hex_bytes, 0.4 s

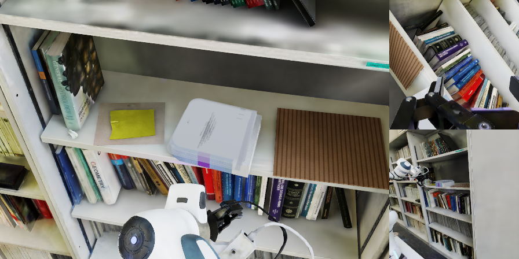R 54 844 495, 44 75 49, -65 65 -40, 83. Camera 1354, -1 73 68, 100 1 0

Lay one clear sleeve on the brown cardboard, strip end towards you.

7D04A880AA4F5765BF022
